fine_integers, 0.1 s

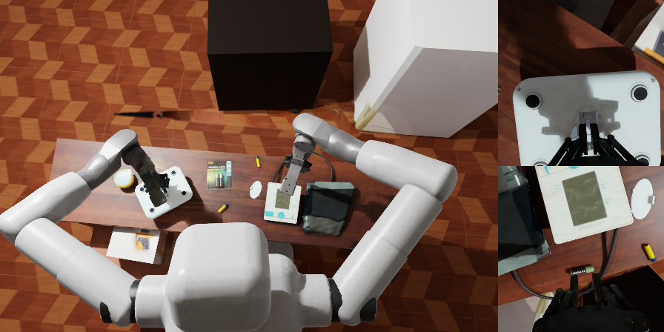R 387 -185 124, -8 2 -100, 34 94 0, 18. L 333 276 64, -27 -15 -95, -48 88 0, 6. Camera 48 -38 1214, 31 1 -95, -1 -100 -1
38691,-18487,12445,-5278,-30157,-163,1848,33251,27585,6446,7073,-27443,1184,553

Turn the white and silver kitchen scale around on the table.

38666,-18491,12428,-5296,-30163,-157,1856,32271,27402,6227,4760,-27893,815,1700
